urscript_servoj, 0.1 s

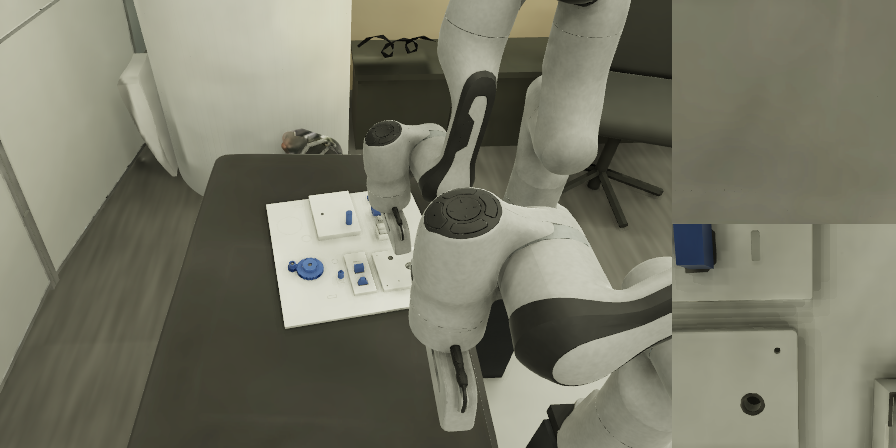R joints -10 3 14 -167 -6 161 48, 305 -223 81, -15 -4 -99, 13 -99 2, 11. L joints -1 -37 -1 -160 1 119 44, 318 245 304, -6 3 -100, -1 -100 -3, 77. Camera 469 584 919, -3 -71 -71, -100 4 0
servoj([-0.1721, 0.0545, 0.2418, -2.9061, -0.1130, 2.8051, 0.8335]) # right
rq_move(218) # right
servoj([-0.0130, -0.6495, -0.0139, -2.7853, 0.0159, 2.0760, 0.7689]) # left
rq_move(2) # left

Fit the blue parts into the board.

servoj([-0.1574, 0.0719, 0.2568, -2.9146, -0.0939, 2.8363, 0.8449]) # right
rq_move(255) # right
